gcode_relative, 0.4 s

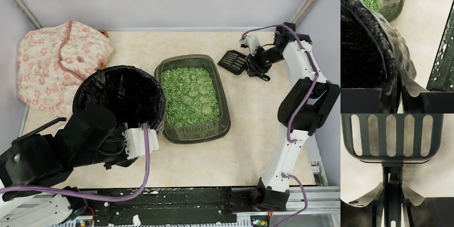R 511 -365 23, 27 36 -89, 79 -61 -1, 22. L 149 95 249, 24 -60 -76, -97 -22 -13, 5. Camera 39 3 789, 35 -2 -94, -2 -100 1

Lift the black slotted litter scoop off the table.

T1 G91 G1 X0.0 Y0.0 Z0.0 A0.0 B0.0 C0.0 S0.0
T2 G91 G1 X-0.2 Y-0.3 Z-0.2 A-0.2 B-0.2 C-0.2 S0.0
